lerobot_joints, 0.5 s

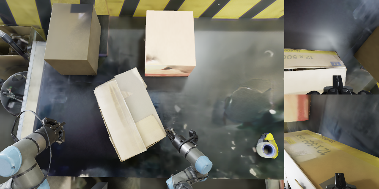R joints -62 -102 -144 29 100 92, 500 -166 138, 61 50 -61, -57 -25 -78, 0. L joints -64 -71 -106 -72 72 -102, 488 329 391, 45 -10 -89, 75 59 32, 0. Camera 411 -26 1253, 25 0 -97, 2 -100 1
{"right_j1.pos": -62.3, "right_j2.pos": -102.3, "right_j3.pos": -143.7, "right_j4.pos": 28.8, "right_j5.pos": 100.2, "right_j6.pos": 92.3, "right_grip.pos": 0, "left_j1.pos": -64.1, "left_j2.pos": -70.6, "left_j3.pos": -105.6, "left_j4.pos": -72.1, "left_j5.pos": 71.9, "left_j6.pos": -102.1, "left_grip.pos": 0}

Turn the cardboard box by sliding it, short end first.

{"right_j1.pos": -63.7, "right_j2.pos": -112.5, "right_j3.pos": -145.1, "right_j4.pos": 40.5, "right_j5.pos": 100.6, "right_j6.pos": 92.1, "right_grip.pos": 0, "left_j1.pos": -56.0, "left_j2.pos": -71.7, "left_j3.pos": -91.8, "left_j4.pos": -96.9, "left_j5.pos": 67.1, "left_j6.pos": -92.9, "left_grip.pos": 0}
